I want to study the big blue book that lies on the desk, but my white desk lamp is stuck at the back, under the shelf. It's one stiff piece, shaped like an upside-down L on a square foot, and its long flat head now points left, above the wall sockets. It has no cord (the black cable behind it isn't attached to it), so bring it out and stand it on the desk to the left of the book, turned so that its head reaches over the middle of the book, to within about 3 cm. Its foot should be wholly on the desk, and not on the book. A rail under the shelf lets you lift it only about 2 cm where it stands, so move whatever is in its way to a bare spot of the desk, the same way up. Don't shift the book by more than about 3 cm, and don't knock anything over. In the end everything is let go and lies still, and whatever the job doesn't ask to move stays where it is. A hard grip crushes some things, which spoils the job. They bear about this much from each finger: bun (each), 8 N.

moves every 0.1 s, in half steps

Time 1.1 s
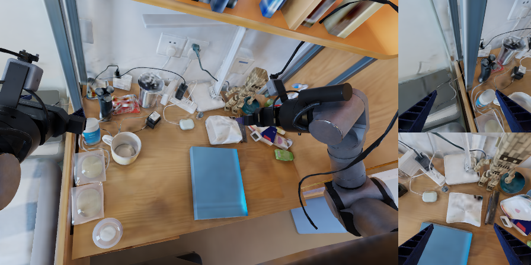C557 R593627339483585550595500532103e646596271 L459623317507558581600499492104e467610206

R503500508506504503500
R507498517512508503500
R508498521516510505500e526494484
R506498523520512506500e528492480
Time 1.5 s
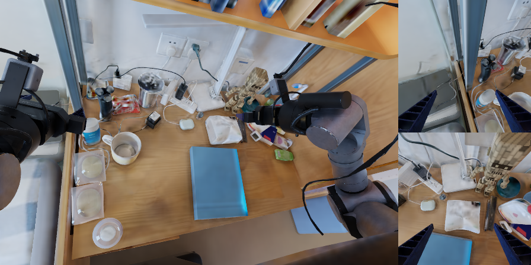C557 R594627343484579559597501525103e649596268 L459623317507558581600499492104e467610206

R512500523520512502495
R506502521518510504495
R508500523518512504500
R506500521518512504500
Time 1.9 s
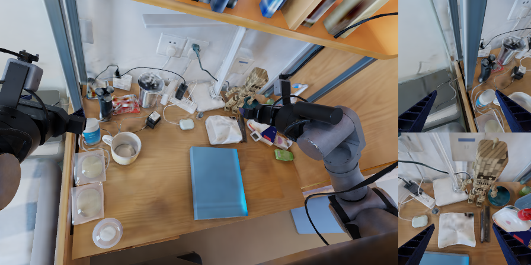C557 R597626349489569571599499516100e650598264 L459623317507558581600499492104e467610206

R506500521520510504500
R506502521520510504500
R506502521518512504495
R506502521516510503495
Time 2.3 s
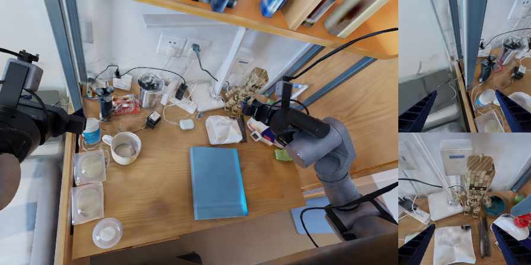C557 R598626354494558581600500508097e649602259 L459623317507558581600499492104e467610206

R505504512510506501500
R505504511508506501500
R503500514512508501500
R505504514512508501500
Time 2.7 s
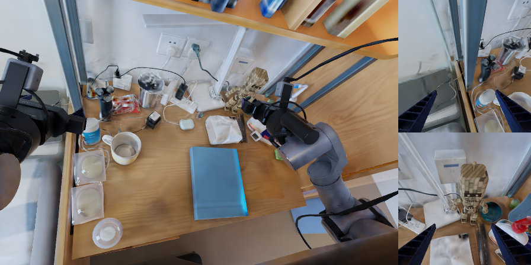C557 R600625357498550586600500502095e647604257 L459623317507558581600499492104e467610206

R503504512510506501500
R505504511508506501500
R503502510508506501500
R503502510508506501500
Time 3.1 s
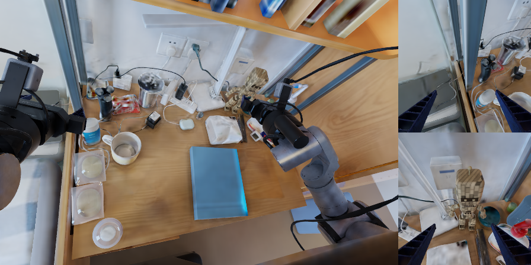C557 R601625360502544590600500498095e645606255 L459623317507558581600499492104e467610206

R501504506506504501500
R502504504504502500494
R501502506506504501494
R501500508506504501500
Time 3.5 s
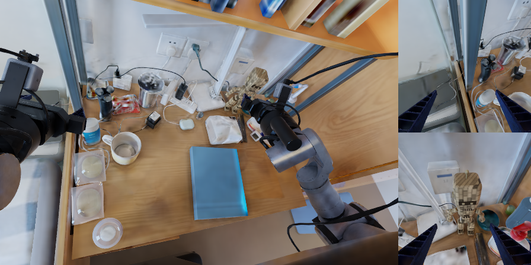C557 R602625361505540592600500495090e644608254 L459623317507558581600499492104e467610206

R499504506504504500500
R503502508506504499500
R501502508506504499500
R502502504
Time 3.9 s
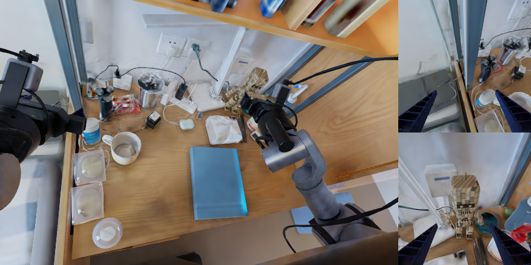C557 R602625363508536593600499492090e642609254 L459623317507558581600499492104e467610206

R500502504504502500500
R501500508506502501500
R501504506506504501500
R501502506506504501500
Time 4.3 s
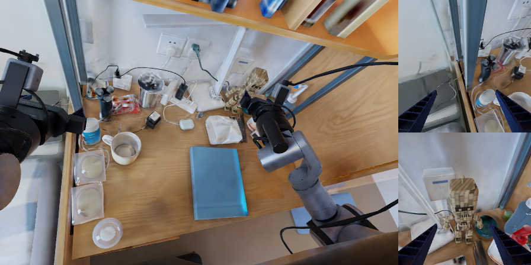C557 R603625364510532594599499489090e641610253 L459623317507558581600499492104e467610206

R500502504
hold
hold
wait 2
R501504512502498500500
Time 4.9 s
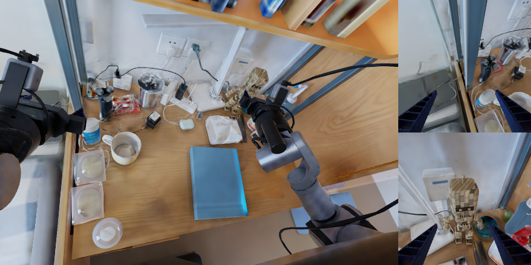C557 R603626365510531594599500490090e640610253 L459623317507558581600499492104e467610206

R504506522502494500500
R508508527500494500494
R507504529500494500494
R506506527500494500494
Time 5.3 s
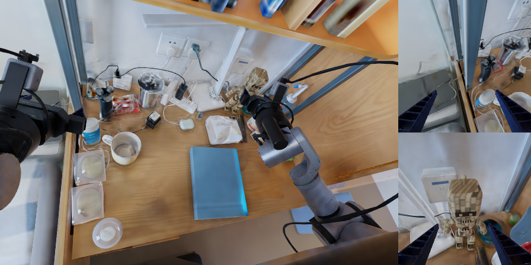C557 R603627369506531595600501494085e642608255 L459623317507558581600499492104e467610206

R506506527
R503506528500498498500
R503504528
R503506528500498500495
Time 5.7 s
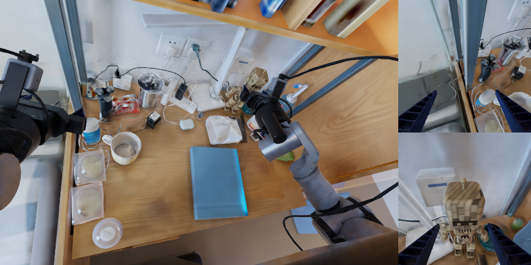C557 R604629375503531595600500496082e642607258 L459623317507558581600499492104e467610206

R503506528500498500495
R504506526
R504506526
R501504516500500500460
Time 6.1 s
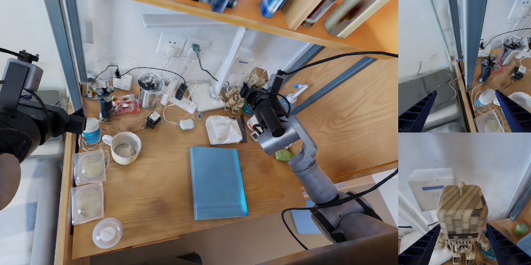C557 R605630381503531595600500497072e641606261 L459623317507558581600499492104e467610206

R497500506500500500460
R498498500500500500460
R498498500500500500460
R498500500500500500460
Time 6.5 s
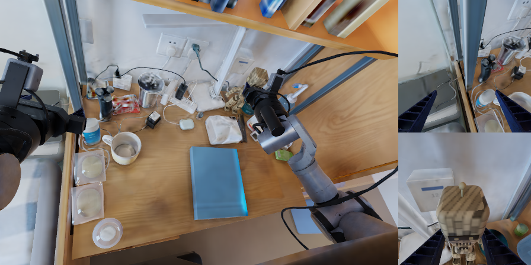C557 R605630381503531595600500497055e641606262 L459623317507558581600499492104e467610206

R498500500500500500460
R498488500
R498476500
R498466500
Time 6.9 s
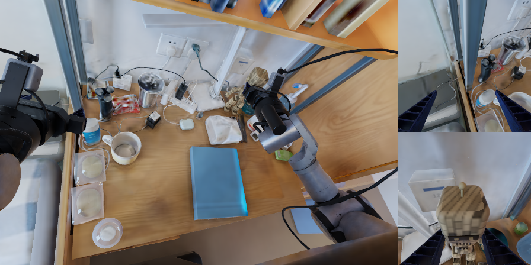C557 R604629380503532595600500496055e641605262 L459623317507558581600499492104e467610206

R502462500
R500464498
R498464496
R497464494502502500490
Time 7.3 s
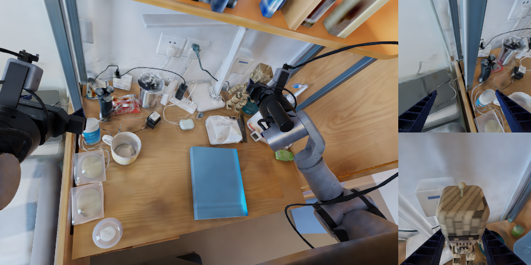C557 R604623379504532595600500496055e643604263 L459623317507558581600499492104e467610206

R497466492
R495466489
R495466489502502498490
R497466490
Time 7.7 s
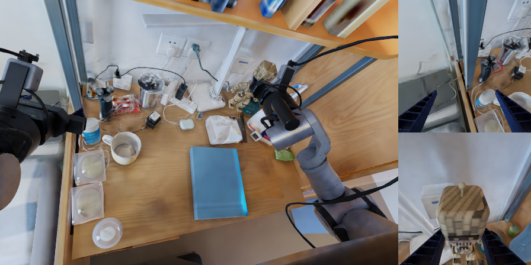C557 R604617377506532594600500494055e643603264 L459623317507558581600499492104e467610206

R495466489
R495468489502502500490
R497468490
R498478496
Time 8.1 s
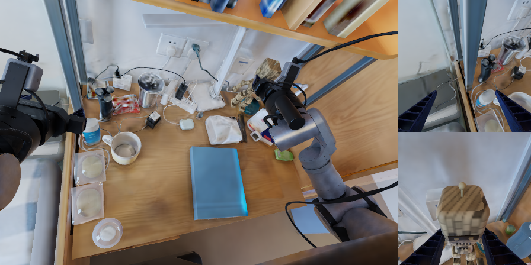C557 R603613374507532594600500493055e642603265 L459623317507558581600499492104e467610206

R498488500
R500494502
R500494502
R500494502
R500494502
R500494502
R500496500
